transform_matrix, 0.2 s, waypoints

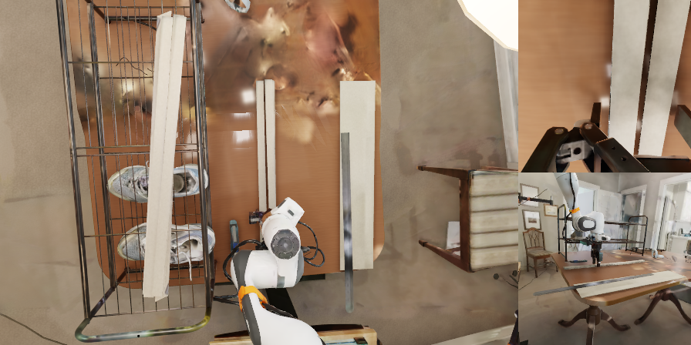R 559 108 8, 3 0 -100, -4 100 -1, 72. Camera 792 244 1122, -9 -9 -99, 0 -100 9
matrix: -0.999 -0.036 0.029 0.559 -0.036 0.999 -0.004 0.108 -0.029 -0.005 -1.000 0.008; gripper: 0.072

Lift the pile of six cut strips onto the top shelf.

matrix: -0.999 -0.034 0.033 0.561 -0.034 0.999 -0.001 0.109 -0.033 -0.002 -0.999 0.006
